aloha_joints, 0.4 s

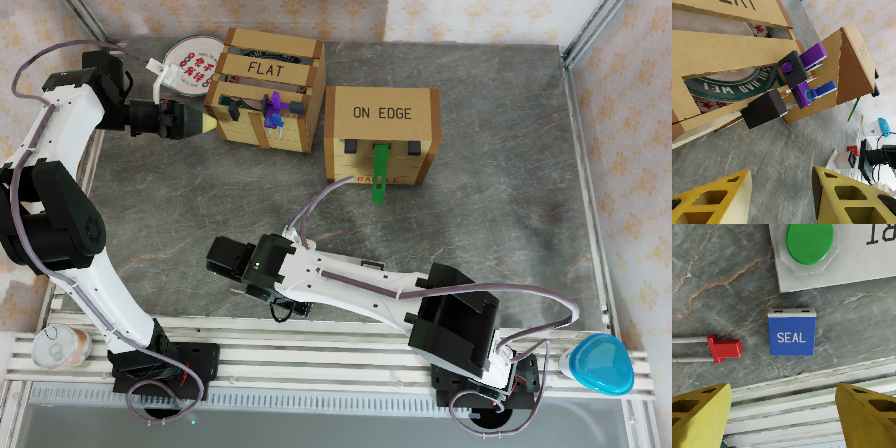R joints 71 118 94 -63 0 88, 127 79 71, 1 5 -100, -30 -95 -5, 64. L joints 14 120 98 -63 65 34, 433 235 167, 20 -88 -43, -51 -47 72, 37. Camera 10 -29 844, 32 2 -95, 3 -100 -1
[0.249, 2.088, 1.705, -1.103, 1.128, 0.587, 0.39, 1.235, 2.054, 1.636, -1.106, 0.000, 1.541, 0.68]

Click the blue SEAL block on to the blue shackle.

[0.249, 2.088, 1.705, -1.103, 1.128, 0.587, 0.38, 1.242, 2.077, 1.641, -1.123, 0.004, 1.532, 0.68]
